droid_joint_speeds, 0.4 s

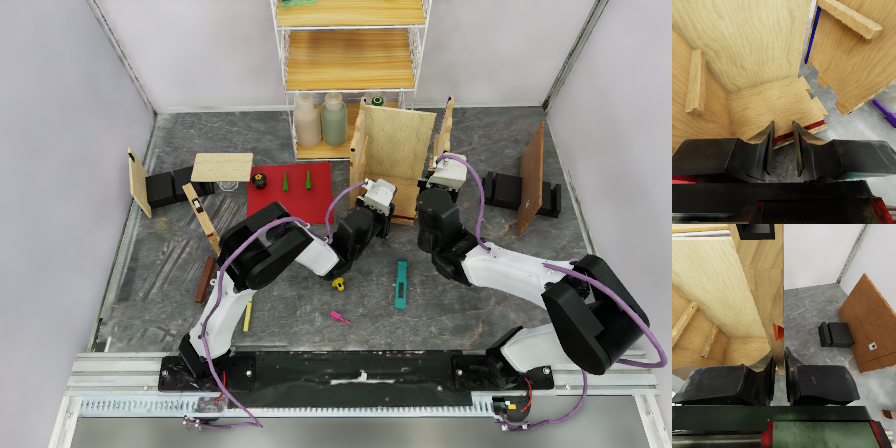R joints 35 80 34 31 47 9, 366 -181 164, 97 -19 -16, -19 -98 0, 12. L joints -51 127 57 57 -19 -4, 386 -86 35, 84 -51 -19, -52 -85 2, 26. Camera -189 12 955, 50 2 -87, 0 -100 -3

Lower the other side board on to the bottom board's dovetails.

[0.01, 0.02, 0.01, 0.00, 0.01, 0.01, 1.00, 0.00, 0.00, 0.00, 0.00, 0.00, 0.00, 0.69]
